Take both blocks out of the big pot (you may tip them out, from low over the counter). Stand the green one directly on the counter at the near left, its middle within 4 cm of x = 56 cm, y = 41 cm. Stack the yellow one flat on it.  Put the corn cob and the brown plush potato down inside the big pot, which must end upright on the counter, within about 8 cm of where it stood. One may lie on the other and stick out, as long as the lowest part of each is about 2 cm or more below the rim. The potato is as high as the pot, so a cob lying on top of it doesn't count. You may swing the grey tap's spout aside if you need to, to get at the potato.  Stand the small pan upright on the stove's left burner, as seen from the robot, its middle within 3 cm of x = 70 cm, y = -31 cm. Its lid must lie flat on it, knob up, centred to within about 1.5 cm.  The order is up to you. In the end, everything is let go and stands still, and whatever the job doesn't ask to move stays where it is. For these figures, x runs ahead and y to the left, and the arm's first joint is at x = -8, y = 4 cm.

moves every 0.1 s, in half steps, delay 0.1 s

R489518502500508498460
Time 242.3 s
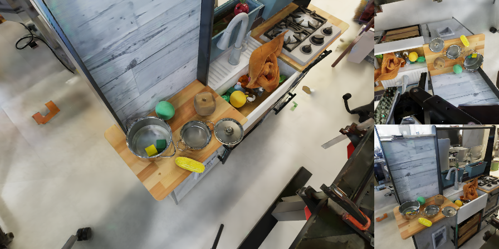C563 R576511289476597508420485442090e684449207

R479538507502516498460
R453576512505532497460
R436608520507546493462
R422634528508558489472
R417650535510564488482
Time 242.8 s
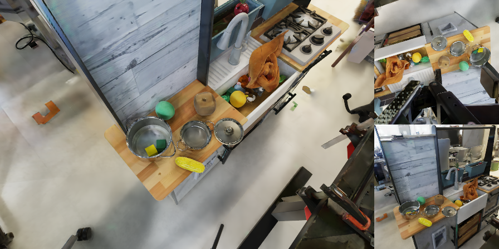C563 R568523289480597514410487458046e676447210

R413654538510566489492
R409656537508568489500
R405654537508568491500
R398650538505568493500
R392642537505566495500
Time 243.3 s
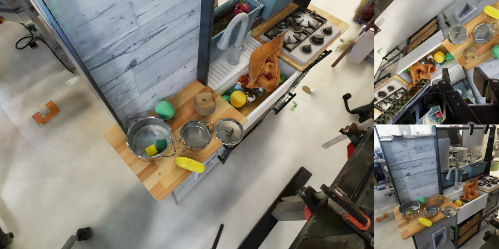C563 R557550294495596527400496494038e656443222

R408604529500548500500
R404608530498550500500
R405616533500556498500
R399634534503566494500
R391652530503570492500
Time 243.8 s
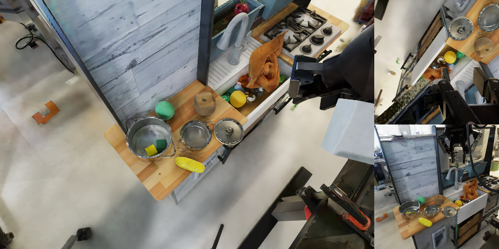C563 R543571299506595531404497527038e636449251

R389664532504570490500
R389668536506570489500
R388668538508570487500
R390664538511570486500
R390660538513570486500
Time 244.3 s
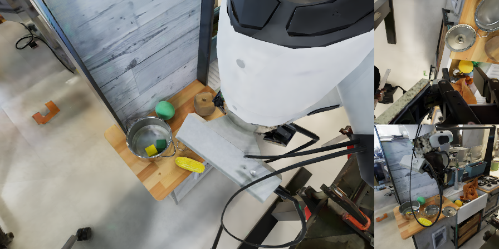C563 R526600302522594526424500565038e612472271

R405654535510560489500
R418650527508550491500
R444624519503534492500
R463600514501520494500
R476572510501512496500
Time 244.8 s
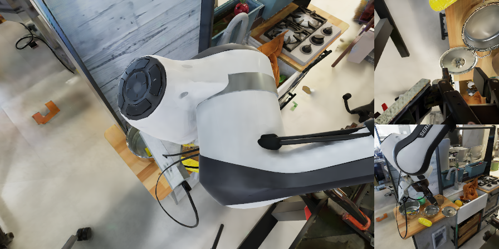C563 R514627306535591522446500584038e592503272

R485554508500508498500
R489540506500506498500
R491536503e482544477
R491522503e486532477
R490512500
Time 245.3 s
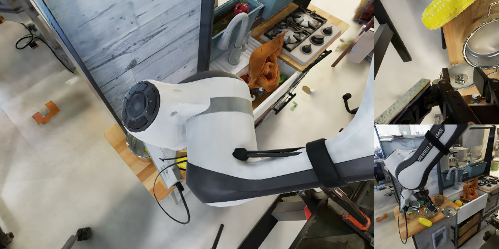C563 R513639307536591521449500586038e589515271

R486502500
R488498502
R489496504
R491498505
R493498503
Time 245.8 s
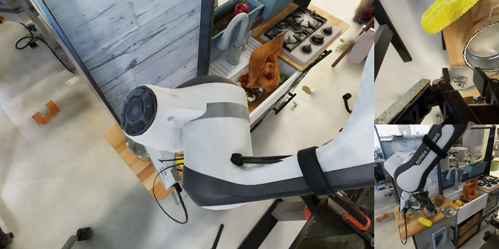C563 R512639307536591521450500587038e588517269

R496500499
hold
hold
hold
hold
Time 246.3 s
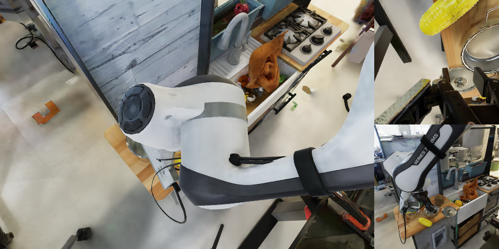C563 R511640307536591521449500586038e588518269

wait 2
R499512506500498500500
R496526512500494500500
R493542517500492500500
R491552519500490500500
R489556518502490500500
R487554516504490503500
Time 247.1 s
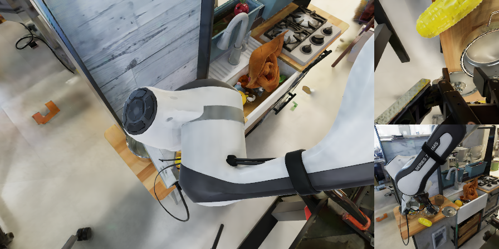C563 R512644309537591521447502585038e587522269

R488546512504494503500
R488540508504496503500
R490530509504496503500
R493526507504496503500
R494516509
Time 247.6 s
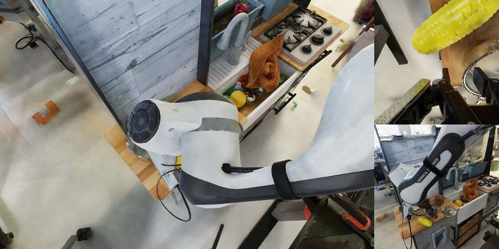C563 R511652309536591521445502583038e587530267

R492510509504498503500
R492504509504498503500
R492502509504498503500
R493502507
R495504507
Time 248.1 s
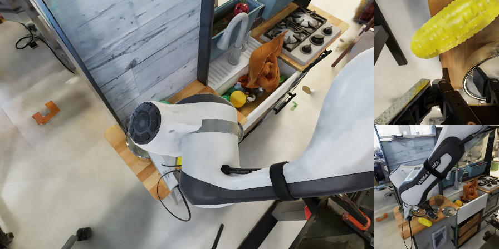C563 R511653309536591521445502583038e587531267

R495504507504496503462
R497504506504498503462
R498502502502498500465
R502500500502500500476
R500500498500502500486
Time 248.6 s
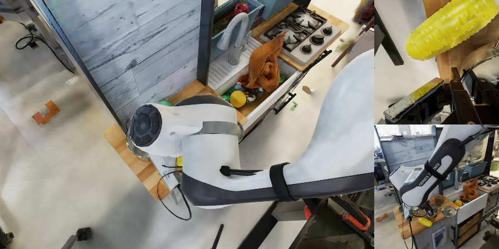C563 R510654310535591524443500582012e587532267

R500500498500502500491
R502500498500502500491
R502500498500502500491
hold
hold
hold
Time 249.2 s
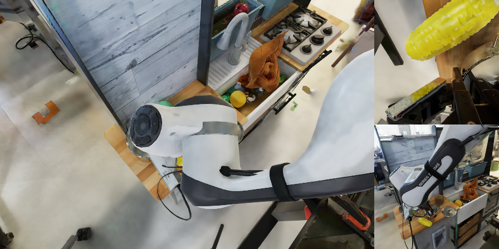C563 R510654310535591524444500583010e587532267

hold
R509490497
R517480497
R517458497
R516436499
R514404500e503386507
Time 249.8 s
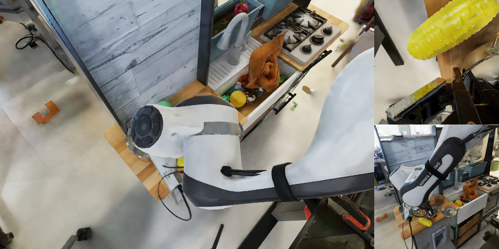C563 R511652310535591524444500583010e587528268

R512380498e507370505
R540382527498492500491
R570392556498484498491
R604422591496476497491
R628446617495470495491
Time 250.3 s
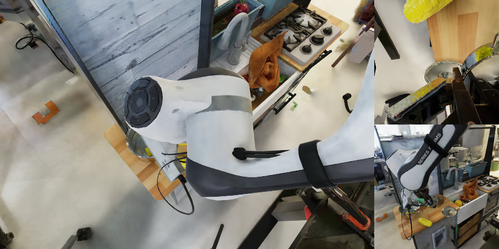C563 R512637315533591527441498581010e589514270

R639462629495466495491
R639468627494462497491
R634468622496462497491
R629466615496460497491e565414535
R625462614496460497491e562424531
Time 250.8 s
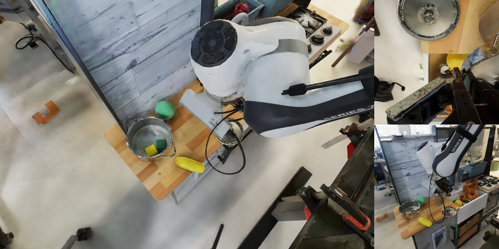C563 R533633342528591532427499568010e600500281

R623462614498460498491
R621460616498462498491
R621462616498462498491
R620464617496462497491
R618466619496462497491
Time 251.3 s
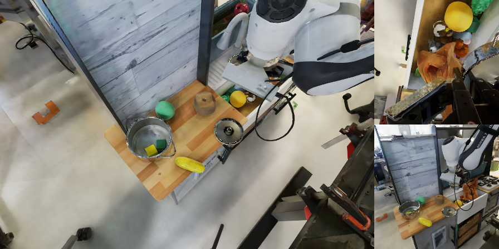C563 R554630366521590537414499551010e611493289

R616468621496462499491
R611468622498462500491
R609470622498462500491e572494541
R607470625500460498491
R604470629500460498491
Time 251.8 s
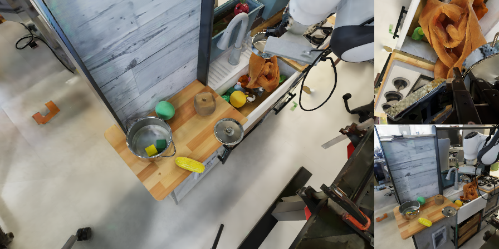C563 R575626390513591540405500531010e624492299

R600474632500462500491
R597480636498464500491
R592488639498464502491
R590490643497464504491
R589492645499462504491
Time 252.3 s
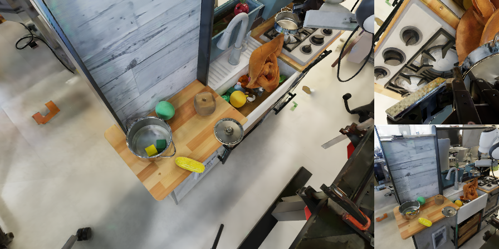C563 R597621413506591542400502509010e640496307

R589502645499464504491
R590510641499466504491
R565550608500474502491
R542584576500482502491
R513602543500490502491
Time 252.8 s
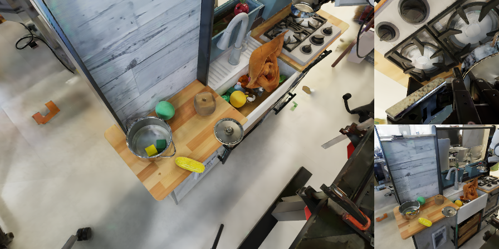C563 R614622435496591542401501489010e655511313

R496604524498494502491
R491588519
R493570519
R497550520
R499536518
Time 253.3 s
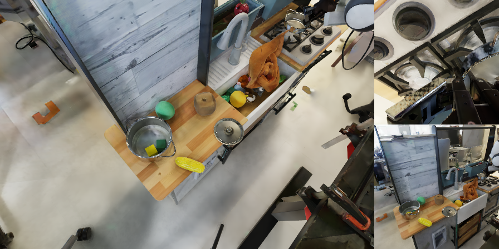C563 R615641437494591541401500486010e655531314

R499524516e475546492
R500518512e477538492
R500508512
R500502512
R502498512
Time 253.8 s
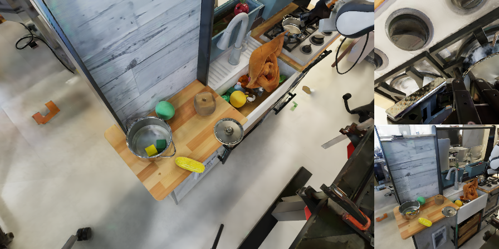C563 R615645438493591541401498487010e653537313

R504496511
R505496509
R505496509
R503496507
R502498502
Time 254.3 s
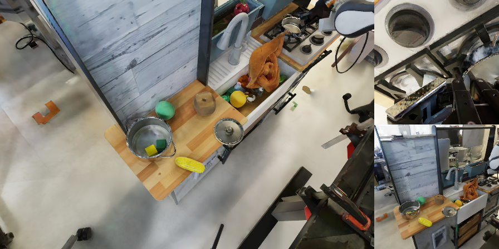C563 R615645439493591541401499486010e652538313

R502500500
hold
hold
hold
hold
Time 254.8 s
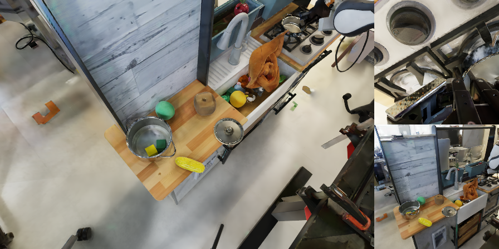C563 R615645439494591541401500486010e651539312

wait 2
R500500500500500500518
R500500500500500500518
R500500500500500500517
R500500500500500500508
hold
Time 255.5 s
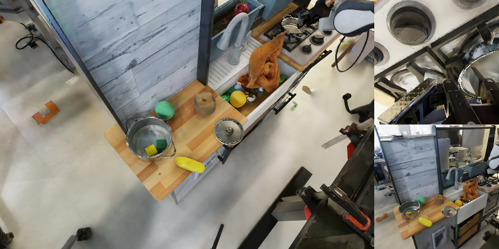C563 R615645439494591541401500486028e651538312

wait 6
R500484500
R500468500
R500434498
R499404496
R474396459498494500528
R452402421496488499528
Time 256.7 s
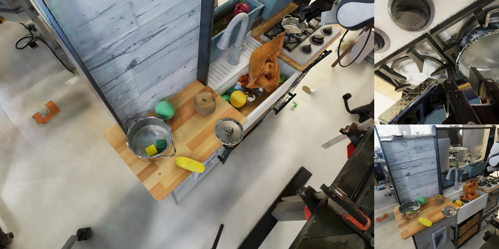C563 R614638441494590543401500485029e651533313

R427436376494480499525
R414466346492476497515
R407488328492472497506
R406496324492472497500
R407496326494472497500e453384468
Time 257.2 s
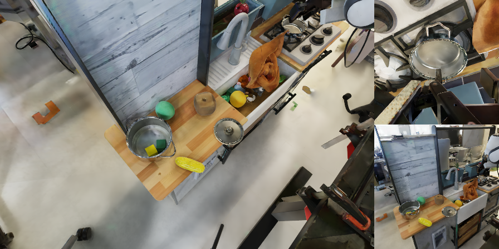C563 R595630422488591539405501469056e648512312

R411492329497472495500e445394464
R412488333497472495500
R412486335497472495500
R412484337496472497500
R413486341496472497500
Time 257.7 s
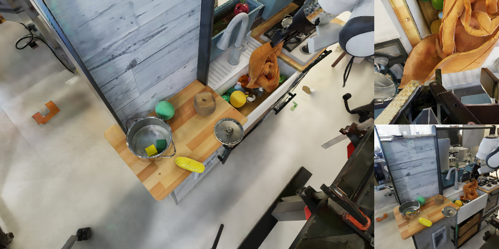C563 R576633398484593534412502453056e639502308

R413486341496472499500
R411488343498472500500e432440448
R410488345498472500500e428446445
R410488345498474498500
R408488345496474499500
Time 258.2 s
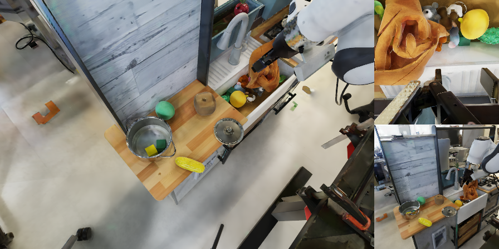C563 R556634372479593529423503436056e627496301

R408486349496474499500
R411488351496474499500
R413490354496474499500
R411492351496474499500
R411492351496472499500
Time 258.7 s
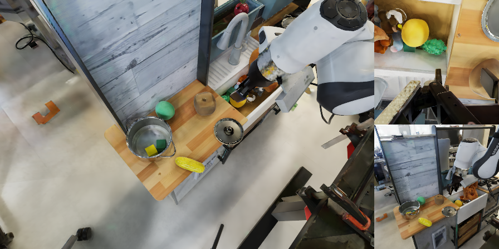C563 R535635346476594523436503423056e614494293

R409494351496472499500
R409496353496472497500
R409500355496472497500
R404504358496472497500
R401508366496470497500
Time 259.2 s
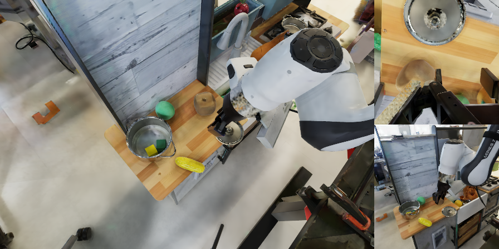C563 R516635320473595516451501413056e605494285

R400512370496470497500
R413520390496474497500e460538471
R426526411498478500500e462542473
R453532443498484500500
R473536469498490500500
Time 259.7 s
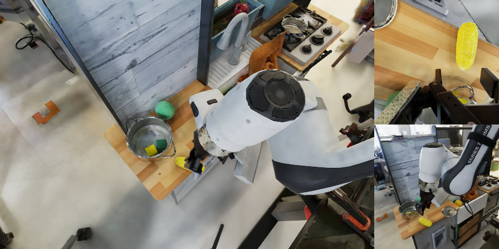C563 R499637298473596511466501406056e598499279

R488528488
R494516497
R497506495
R499500496
R499498494
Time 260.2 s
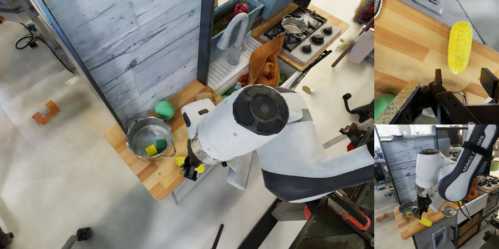C563 R497641296473596510468501405056e596503278

R501498492
R501500492
R501500492
R503500494
R505500497
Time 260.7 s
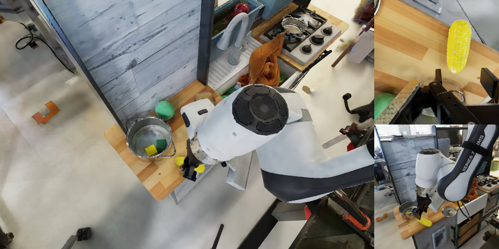C563 R497641296473596510469501405056e596503278

R505500497
R505500497
R505500497
R503500496
hold
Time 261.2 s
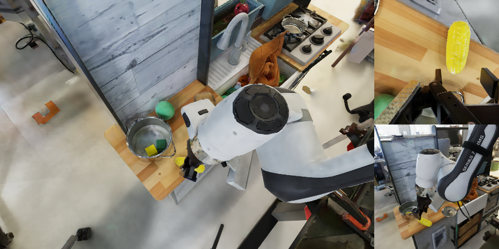C563 R497641295473596509469500405056e596503279

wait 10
R498510502
R495524503
R493540505
R491554505
R488560508
R484560510
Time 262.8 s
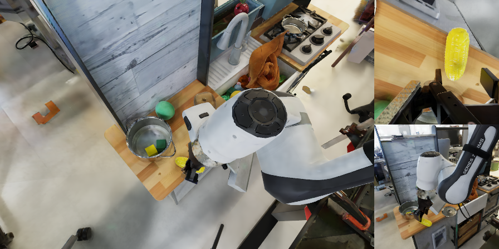C563 R498644294474596508468499405056e596505279

R484552511
R482544509503500505500
R482536509505500505500
R483530507505498505500
R483524507505500505500
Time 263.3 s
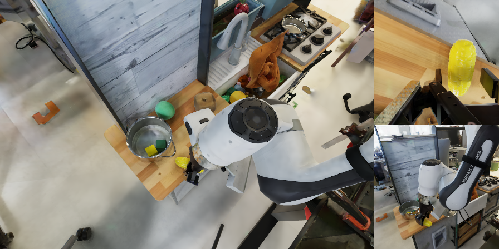C563 R499651295475596508468499405056e595511279

R483518507503500505500
R483514507503500505500
R483512507503500505500
R483512507503500505500
R483512507503500505500
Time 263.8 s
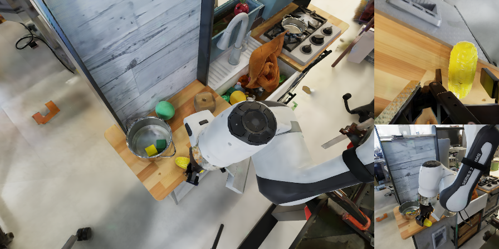C563 R499652295475596508468499405056e594512279

R485512506503500505460
R489510502503500505460
R494506501502500502460
R498502502502502500460
R500498502500502500467
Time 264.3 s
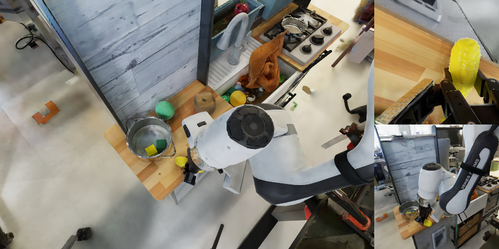C563 R497654295472596509469500405034e593514278

R502498502500500500467
R504498501500500500467
R504498501
R504498501
R504498501
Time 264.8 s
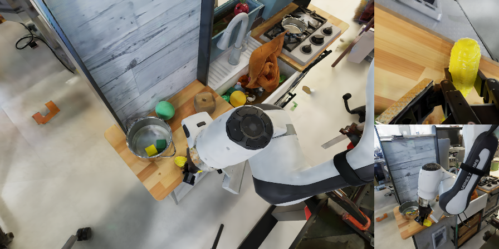C563 R496654295472596509468500405033e593514278

R504498501
R516496499
R527492498
R535478498
R543462495
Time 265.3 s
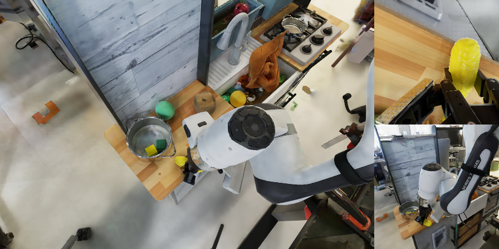C563 R497654296471595510468500405033e594514278

R541452533499498496490
R535442571499494496490
R530452611498490498490
R529468631499488496490
R524492610497490495490
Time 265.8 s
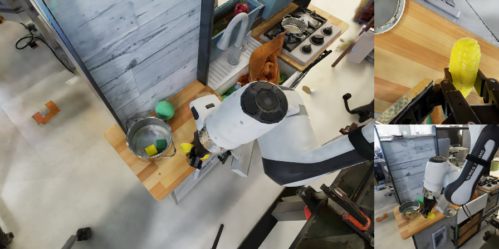C563 R501648307471595510470501405033e598510283

R513512581496490497490
R500528535494492497490
R493538503494494497490
R490536488494496497490
R488530486494498499490
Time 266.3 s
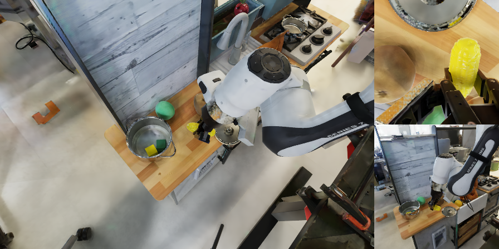C563 R506650321471595510473502404033e605514292

R489518490
R489510492
R487502494
R487500494
R487500492
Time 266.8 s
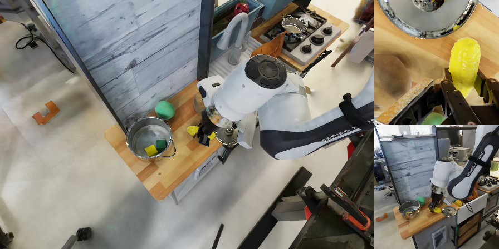C563 R506653321472595509473501404033e605517292

R489500492
R491502492
R495502495
hold
hold
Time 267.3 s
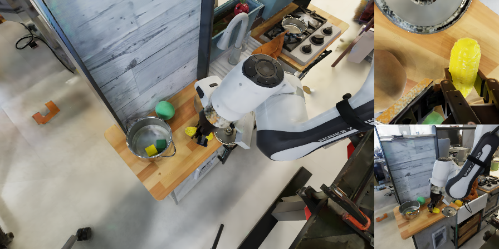C563 R504653320471595507474500403033e605517292

hold
hold
hold
R502500500500500498518
R502498500500500498518
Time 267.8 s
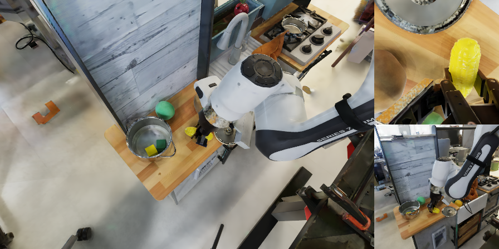C563 R504653320472596507474500403033e604518292

R502498500500500500518
R500498500500500500511
hold
hold
hold
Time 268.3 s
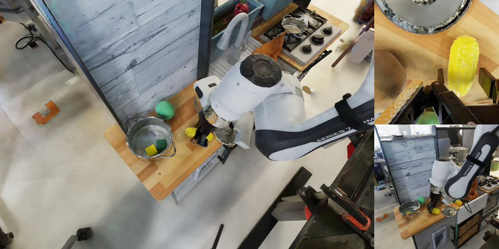C563 R504653320472596507474500403052e605517291

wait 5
R500484500
R500468500
R498436500500498500500
R500408498
R466400482498480500489
R436402469496464499489
R400426455494450501491
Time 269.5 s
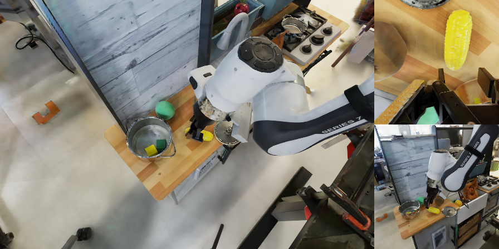C563 R499642320470595506479500402045e605513291

R374450455493444503500
R372478462495446505500
R377504471495452507500
R415532488497470506500
R447550501499484506500
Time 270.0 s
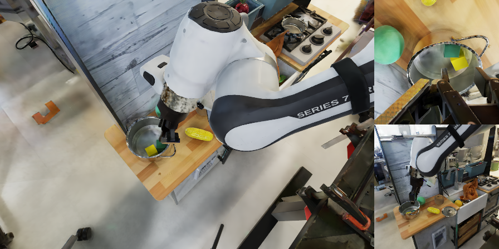C563 R477629309470595492515496401040e602519289

R472546511499494504500
R485534516
R491516517
R492506513
R492502509
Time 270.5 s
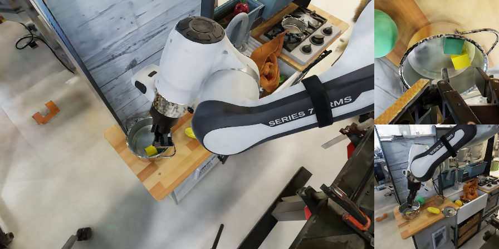C563 R475635309469595490518496402040e599528286

R493502505
R496504501
R498504500
hold
hold
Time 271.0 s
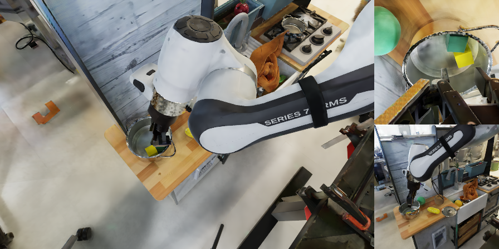C563 R474635310469595491518496402040e598529285

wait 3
R502504500
R502510500500502500500
R502514500
R502518500500504498500
R500520500
R500520500502506498500
